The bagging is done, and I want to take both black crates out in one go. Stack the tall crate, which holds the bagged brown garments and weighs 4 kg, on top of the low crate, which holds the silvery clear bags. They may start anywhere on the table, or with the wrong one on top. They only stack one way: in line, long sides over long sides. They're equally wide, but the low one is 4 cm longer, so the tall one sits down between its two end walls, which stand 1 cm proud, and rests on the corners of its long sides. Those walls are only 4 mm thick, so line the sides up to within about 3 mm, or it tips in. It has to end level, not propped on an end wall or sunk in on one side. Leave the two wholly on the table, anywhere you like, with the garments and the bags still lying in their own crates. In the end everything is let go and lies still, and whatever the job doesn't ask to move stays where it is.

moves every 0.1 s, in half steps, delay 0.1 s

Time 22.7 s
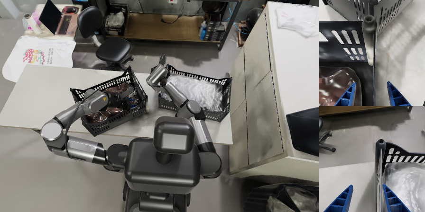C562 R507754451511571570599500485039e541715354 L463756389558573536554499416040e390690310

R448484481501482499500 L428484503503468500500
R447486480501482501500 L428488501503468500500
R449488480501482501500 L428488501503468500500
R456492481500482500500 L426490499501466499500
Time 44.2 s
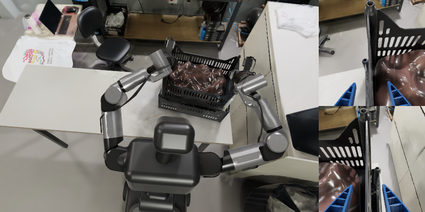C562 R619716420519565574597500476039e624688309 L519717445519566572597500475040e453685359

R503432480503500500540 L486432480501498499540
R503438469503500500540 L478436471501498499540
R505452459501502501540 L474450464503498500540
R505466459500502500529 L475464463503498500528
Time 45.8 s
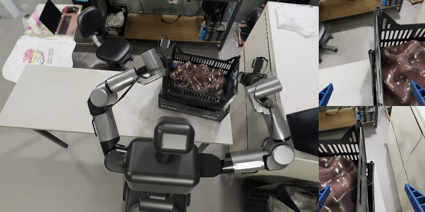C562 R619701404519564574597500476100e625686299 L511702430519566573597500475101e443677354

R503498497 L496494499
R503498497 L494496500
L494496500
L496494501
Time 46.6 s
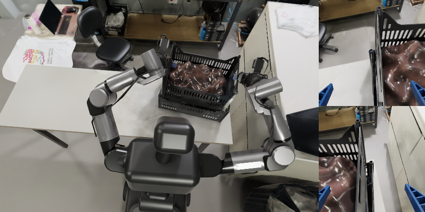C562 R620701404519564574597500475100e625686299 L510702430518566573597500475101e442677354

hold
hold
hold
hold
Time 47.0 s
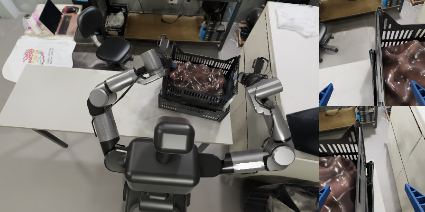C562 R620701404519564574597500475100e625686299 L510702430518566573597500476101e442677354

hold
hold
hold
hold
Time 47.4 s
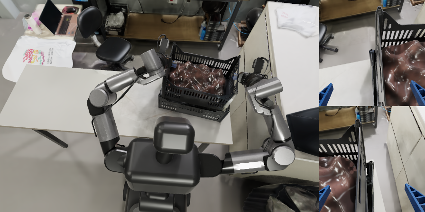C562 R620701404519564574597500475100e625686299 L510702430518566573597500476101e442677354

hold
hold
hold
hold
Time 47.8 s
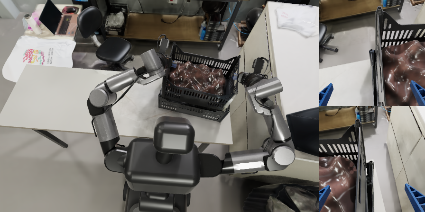C562 R620701404519564574597500475100e625686299 L510702430518566573597500476101e442677354

done
